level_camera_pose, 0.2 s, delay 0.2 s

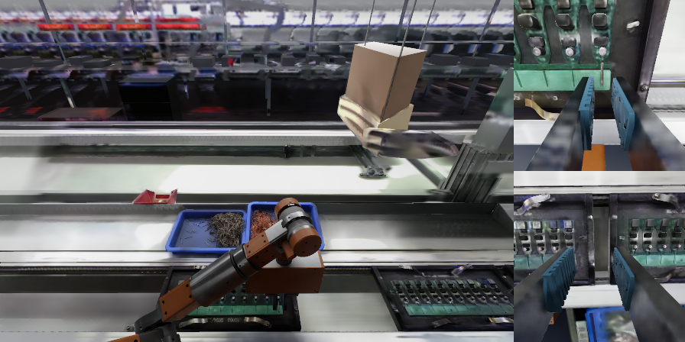R 680 496 347, 0 96 26, 100 0 1, 33. L 53 574 328, -1 100 0, 100 1 1, 14. Base. Camera 607, 0 53 85, 100 0 0
R670624337500596526600500501033 L513644332499600500600501501014 B500500500

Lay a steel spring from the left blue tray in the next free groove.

R670624337500596526600500501034 L513642332500600500600500501008
